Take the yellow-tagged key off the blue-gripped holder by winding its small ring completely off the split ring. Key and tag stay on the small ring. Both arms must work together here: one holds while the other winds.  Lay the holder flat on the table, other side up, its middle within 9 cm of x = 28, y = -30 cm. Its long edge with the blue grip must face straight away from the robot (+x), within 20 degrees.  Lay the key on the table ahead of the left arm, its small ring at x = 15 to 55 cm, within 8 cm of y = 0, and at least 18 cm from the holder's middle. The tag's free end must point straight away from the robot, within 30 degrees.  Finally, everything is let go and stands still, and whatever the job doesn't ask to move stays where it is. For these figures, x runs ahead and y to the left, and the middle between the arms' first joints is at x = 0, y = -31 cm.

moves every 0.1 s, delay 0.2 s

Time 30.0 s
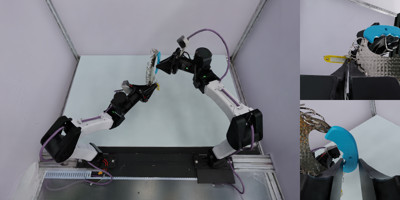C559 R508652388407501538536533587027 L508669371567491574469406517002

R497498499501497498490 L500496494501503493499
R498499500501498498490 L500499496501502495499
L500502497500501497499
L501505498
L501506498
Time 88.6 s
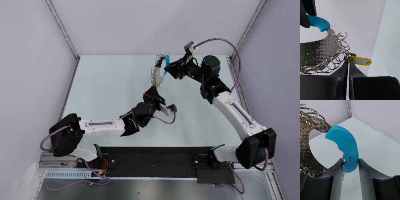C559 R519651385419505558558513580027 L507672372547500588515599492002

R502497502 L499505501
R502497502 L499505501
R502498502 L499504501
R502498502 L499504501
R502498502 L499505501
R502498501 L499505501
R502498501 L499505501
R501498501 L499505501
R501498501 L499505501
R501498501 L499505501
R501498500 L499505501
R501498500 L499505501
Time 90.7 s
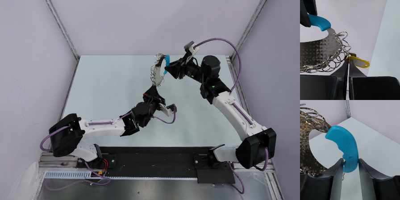C559 R519651385420504559559513579027 L507672372548500588515599492002

R496512513491489506490 L499511498500508505499
R496512512492489504490 L501512497500509505499
R495511509493488504490 L503509496501511503499
R493511508493487503490 L502508497501513502500
R493513509492487503490 L503510496501514502500
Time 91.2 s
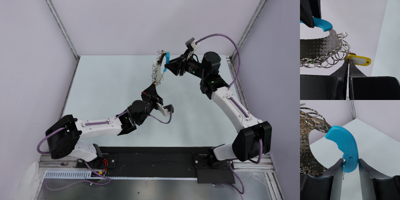C559 R519651389416503554553520582027 L506671373554499584512599493002

R495514507492489503490 L505511495500512502500
R496514507492489503490 L506510494500513502500
R496515507491489503490 L507511493500514502500
R496515506491489502490 L507511493500513502500
R497515504491491501490 L507511492499511502500
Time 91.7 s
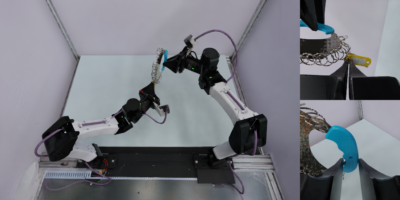C559 R517651391411501546545522587027 L505671374562497579513599494002

R500515502491493501490 L509512491499509502500
R501515501492495501490 L509512492499508503500
R501516502491495501490 L508513492498507503500
R501517502491495500490 L508514492498507503500
R500517502492496500490 L508514492498506503500
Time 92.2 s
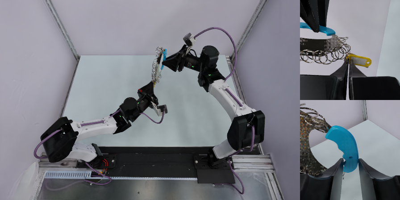C559 R516650392409500542540523588027 L504670374565495576514599495002

R500515501493497499490 L507514493498506503500
R500512500495498499490 L507512493498506503500
R500509499497499499490 L507510493498506502500
R500509499497499499490 L507510493498506502500
R500508499497499499490 L507510493499505502500
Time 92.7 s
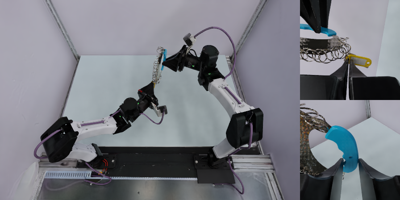C559 R516652393408501539537528589027 L505671374566496575513599494002

R500508499497500499490 L507510493499505502500
R500507499 L507509494499505502500
R500507499 L506509494499505502500
R500507499 L506509494499505502500
R500506499 L507509494499505502500
R500506499 L506508494499505502500
R499505499 L506508495499505501500
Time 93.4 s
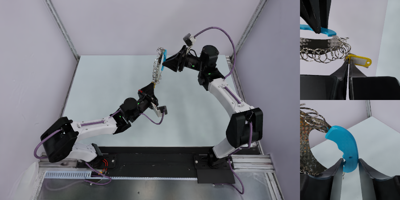C559 R516653393408501538537529588027 L505671374566496575512599494002

R499503500 L505507495499504501500
R499502500 L504506496499503501500
L504505497499503501500
L503505498
L503505498
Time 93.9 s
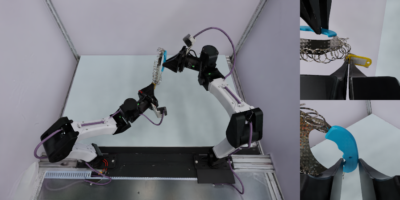C559 R516654392408503538537531588027 L505672373567497574512599494002

L503504497
L503504498
L503504498
L503503498
L503503498
L503503498
L503503498
L503503498
L503503498
R495499502501495500490 L503503498500507500500
R491499503501490500490 L503503499502512500500
R487498504501485501490 L503503498503518499500
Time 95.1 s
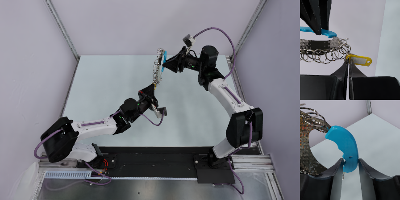C559 R516654392408503538537531588027 L506673373568497573512599493002

R486493503502482501490 L505498496504520498500
R489485499504485501490 L508491493504518497500
R491482496504486502490 L510488491505518496500
R492482494504487501490 L510489490505519496500
R492485494503487501490 L510491490505519496500
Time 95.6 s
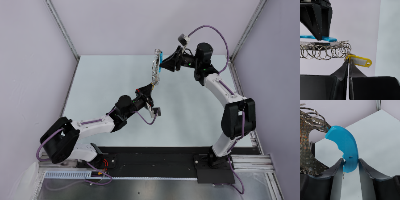C559 R512658396404504526526533591027 L503676376576498565509599492002

R491489495501487501490 L510493490504520497500
R491492495500486500490 L511495490504520497500
R491493494499487500490 L511495490504520497500
R493493493499489500490 L513495488503517497500
R496493491498492500490 L513495486502514497500
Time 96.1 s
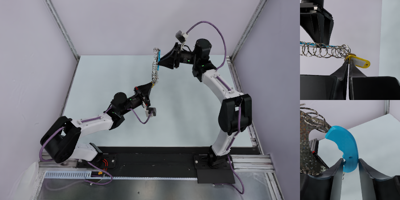C559 R510656397401502516516529594027 L503675377584494554511599494002

R497492490498493500490 L512494486501511497500
R498492490498494500490 L511494487501510497500
R498493491497495500490 L511494488501510498500
R498494492497495500490 L510495489501509498500
R498495494497496500490 L509496490501508499500
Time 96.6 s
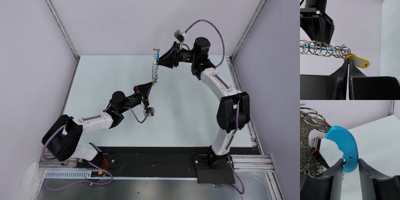C559 R509656396401501512512528595027 L504675377587493549512599494002

R498498496496498499490 L508498492501506499500
R499501498496499499490 L506501494500505500500
R499504500496500499490 L505503496499504501500
R499504500 L504504497499503502500
R499503500 L503504498
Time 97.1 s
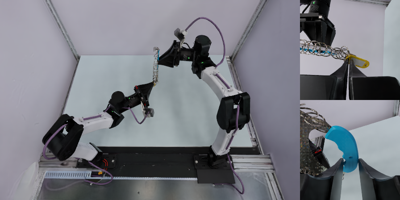C559 R509653394400501508508529596027 L505672375589489544514599496002

L503503498
L502502498
L502502499
hold
hold
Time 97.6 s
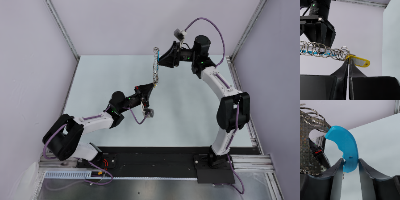C559 R509654394400502507508531595027 L506673374590490543514599495002

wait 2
R497500500501499500490 L501500500500504500500
R495499500502497500490 L501500500501508501500
R494499500503496500490 L502500500501512501500
R493497499504494500490 L503499499501514501500
R493495497505493500490 L504497497501515500500
R492493495506492500490 L504496495502516499500
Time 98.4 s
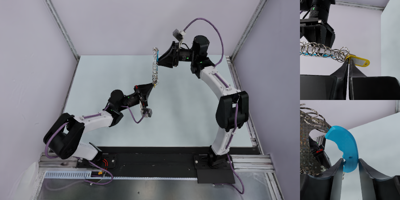C559 R508655395400502507507532595027 L505674375592491538512599494002

R494494494505494500490 L505496494501513499500
R495496494504495500490 L505497493501510499500
R497497494503497500490 L506496492500507499500
R497496495502497500490 L505496494500505499500
R497496497502498500490 L504497495500504499500
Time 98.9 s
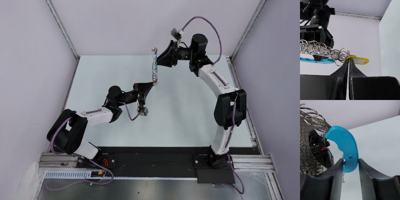C559 R507655395400502501502529596027 L505674376596491527511599494002

R497496497502498500490 L504497495500504499500
R497497498 L504497496500504500500
R498498498 L504498496500504500500
L504498496500504500500
L504498496500503500500
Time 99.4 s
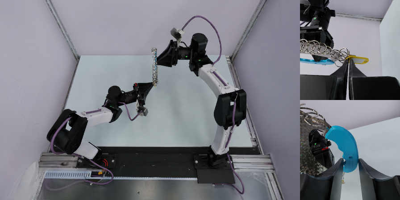C559 R507654394400502500500528596027 L505673376596490526512599494002

L504498496500503500500
L504498496500503500500
L504498497500503500500
L504498497500503500500
L504498497
L503498497
L503498497
R502501497501501500490 L503498497500502500500
R503500493501502500490 L503498497500500500500
R503501493 L503498497500500500514
R503501494 L503498497500501500510
R503499494 L503496497501500499508
